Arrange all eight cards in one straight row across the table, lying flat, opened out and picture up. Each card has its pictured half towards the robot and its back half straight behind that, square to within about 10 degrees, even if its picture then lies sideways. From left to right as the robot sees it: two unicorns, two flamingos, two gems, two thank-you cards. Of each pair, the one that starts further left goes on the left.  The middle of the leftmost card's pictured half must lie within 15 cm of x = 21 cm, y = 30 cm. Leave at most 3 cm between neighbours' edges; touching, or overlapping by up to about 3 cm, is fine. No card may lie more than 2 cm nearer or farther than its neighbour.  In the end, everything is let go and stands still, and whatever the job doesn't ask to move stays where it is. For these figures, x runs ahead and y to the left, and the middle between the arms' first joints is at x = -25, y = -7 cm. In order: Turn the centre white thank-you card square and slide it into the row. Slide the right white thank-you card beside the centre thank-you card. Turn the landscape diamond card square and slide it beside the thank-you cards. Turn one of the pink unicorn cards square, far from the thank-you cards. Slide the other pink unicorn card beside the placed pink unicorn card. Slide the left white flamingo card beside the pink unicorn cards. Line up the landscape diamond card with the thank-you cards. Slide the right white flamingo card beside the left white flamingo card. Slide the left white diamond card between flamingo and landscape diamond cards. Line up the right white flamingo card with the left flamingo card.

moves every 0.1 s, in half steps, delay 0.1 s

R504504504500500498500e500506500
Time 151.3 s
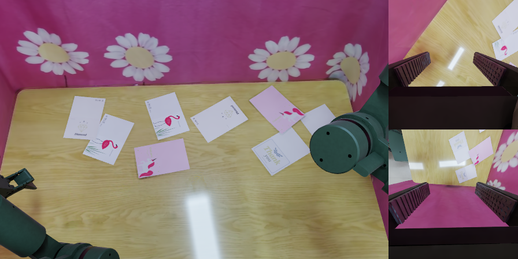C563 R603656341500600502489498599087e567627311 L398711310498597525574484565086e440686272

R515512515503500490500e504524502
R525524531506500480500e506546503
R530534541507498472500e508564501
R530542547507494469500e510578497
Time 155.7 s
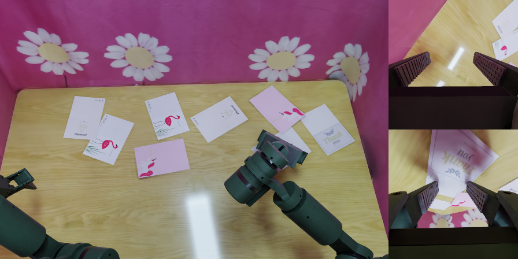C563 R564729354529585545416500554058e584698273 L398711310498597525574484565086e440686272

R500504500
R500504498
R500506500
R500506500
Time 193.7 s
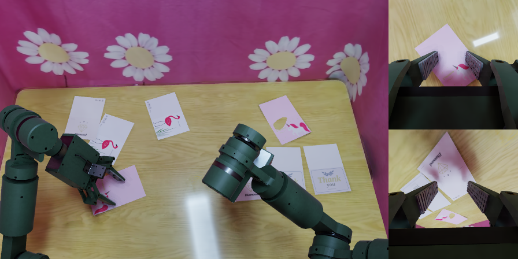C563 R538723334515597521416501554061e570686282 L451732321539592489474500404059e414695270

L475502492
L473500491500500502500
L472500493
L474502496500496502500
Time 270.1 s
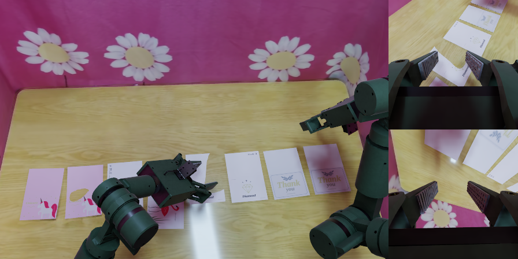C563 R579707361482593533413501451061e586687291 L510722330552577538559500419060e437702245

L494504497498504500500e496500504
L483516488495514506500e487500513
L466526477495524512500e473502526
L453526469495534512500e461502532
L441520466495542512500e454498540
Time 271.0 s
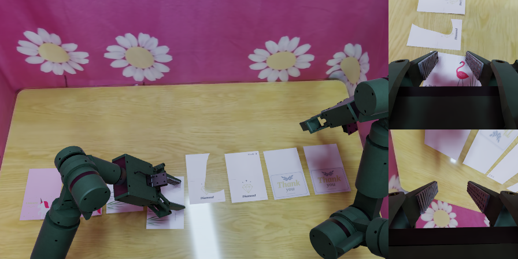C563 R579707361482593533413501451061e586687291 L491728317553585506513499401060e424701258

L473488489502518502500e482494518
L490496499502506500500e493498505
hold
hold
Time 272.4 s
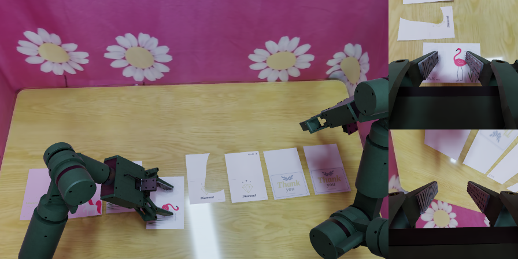C563 R579707361482593533413501451061e586687291 L487731315553585501501500400060e419701258

L498504504498498500500
L497502508
L499502514500494502500
L498500520500490502500
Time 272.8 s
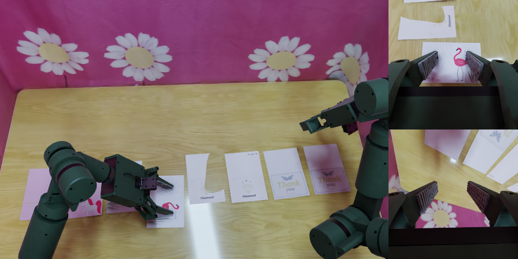C563 R579707361482593533413501451061e586687291 L487731316553585501503500400060e419701258

L498500522500492500500
L498502522500494500500
L498502522500494500500
L498500522
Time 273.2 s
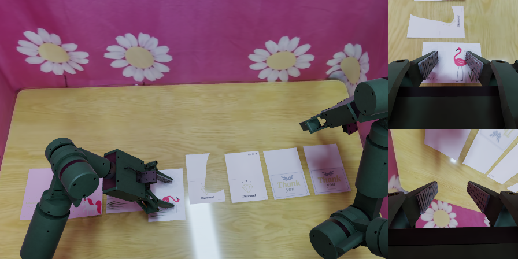C563 R579707361482593533413501451061e586687291 L487731321553585504508500400060e419700260

L498502522500496502500
L498502522
L496500520
L496500522
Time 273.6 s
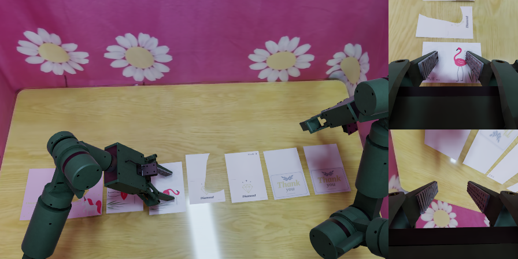C563 R579707361482593533413501451061e586687291 L486731325552585506511500401060e420699262

L496502518
L497502512
L498496504
L498492500
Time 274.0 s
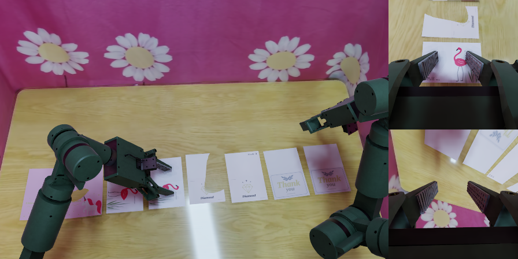C563 R579707361482593533413501451061e586687291 L486731328552585506511500401060e420698265

L496484502
L494476501
L496480500
L492482499
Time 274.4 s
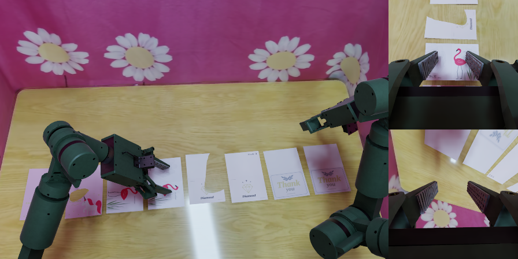C563 R579707361482593533413501451061e586687291 L485728328552585505511500401060e420697266

L488478501
L488476501
L490478499
L496488500
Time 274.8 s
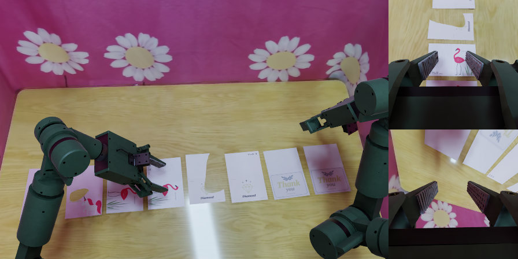C563 R579707361482593533413501451061e586687291 L482723328552585505511500401060e420696268

hold
hold
hold
L464500523499490506500e495494508
L371494570498466520500e485480531
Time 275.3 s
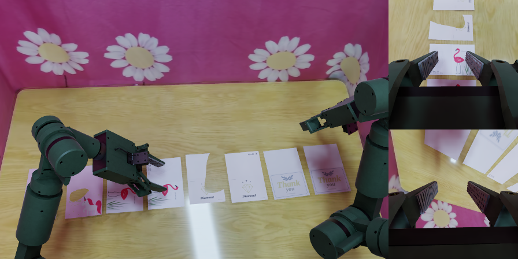C563 R579707361482593533413501451061e586687291 L480723329551586506513500401060e419695270

L274476601493438533500e473462556
L224450589488422537500e467446569
L236430547485418529500e470440567
L297432505487428515500e475446554
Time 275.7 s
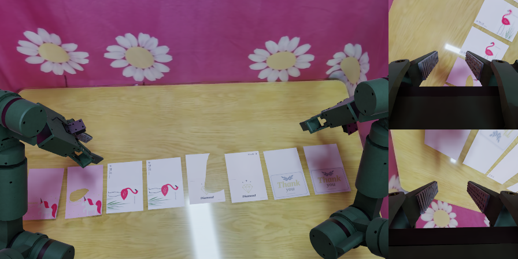C563 R579707361482593533413501451061e586687291 L430716345522596517558501419060e414687280

L384454491491456505500e483466533
L460482496496484502500e493484513
L494496499
hold
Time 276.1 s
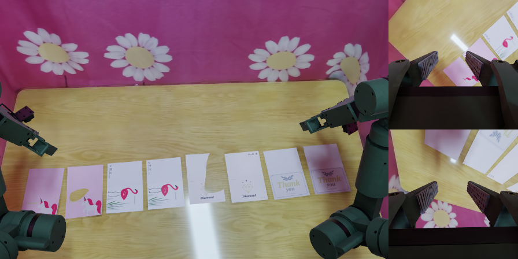C563 R579707361482593533413501451061e586687291 L408708345513598516578500438060e411680286

hold
hold
hold
hold
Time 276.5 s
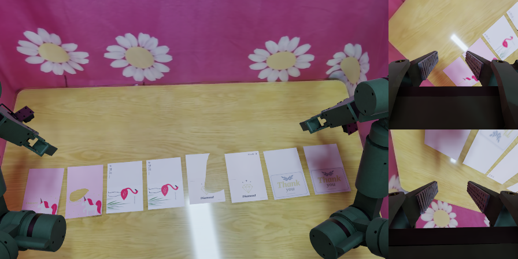C563 R579707361482593533413501451061e586687291 L408708345513598516578500438060e411680286

hold
hold
hold
hold
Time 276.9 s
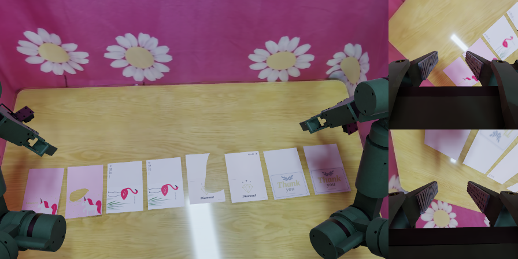C563 R579707361482593533413501451061e586687291 L408708345513598516578500438060e411680286

hold
hold
hold
hold
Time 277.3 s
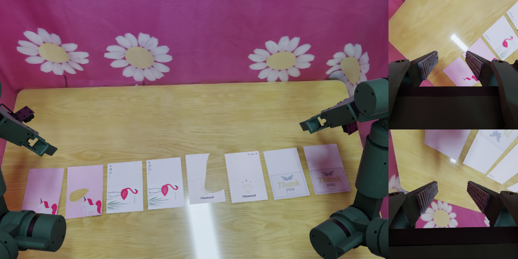C563 R579707361482593533413501451061e586687291 L408708345513598516578500438060e411680286

done
